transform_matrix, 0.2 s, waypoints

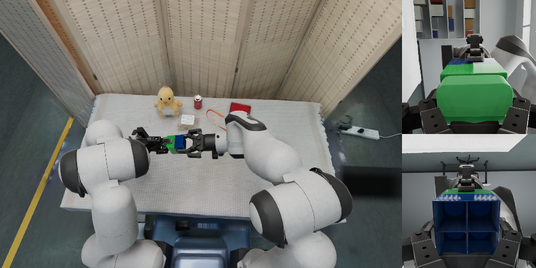R 447 124 265, -4 98 -17, -100 -4 1, 60. L 445 170 253, 5 -98 17, -1 17 99, 60. Camera 3 10 1147, 49 3 -87, 7 -100 1
right matrix: -0.006 -0.999 -0.044 0.447 -0.173 -0.042 0.984 0.124 -0.985 0.013 -0.172 0.265; gripper: 0.060
left matrix: 0.999 -0.006 0.054 0.445 0.055 0.165 -0.985 0.170 -0.003 0.986 0.165 0.253; gripper: 0.060

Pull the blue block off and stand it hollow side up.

right matrix: -0.002 -0.998 -0.055 0.448 -0.170 -0.054 0.984 0.127 -0.985 0.011 -0.169 0.261; gripper: 0.020
left matrix: 0.999 -0.008 0.052 0.447 0.053 0.171 -0.984 0.167 -0.001 0.985 0.171 0.254; gripper: 0.020
